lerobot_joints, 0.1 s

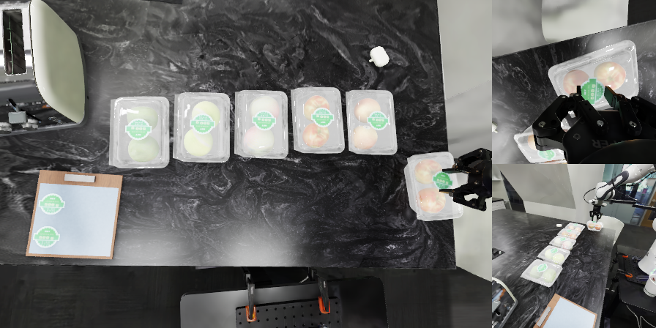R joints -69 24 30 -110 -12 130 -107, 468 -403 95, 2 2 -100, -95 31 -1, 48. Camera 461 173 700, 12 -11 -99, -6 -99 11
{"j1.pos": -69.1, "j2.pos": 23.6, "j3.pos": 29.8, "j4.pos": -110.3, "j5.pos": -12.2, "j6.pos": 130.0, "j7.pos": -106.7, "grip.pos": 55}

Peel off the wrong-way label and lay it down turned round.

{"j1.pos": -63.3, "j2.pos": 20.2, "j3.pos": 23.8, "j4.pos": -111.3, "j5.pos": -9.8, "j6.pos": 129.3, "j7.pos": -71.0, "grip.pos": 10}
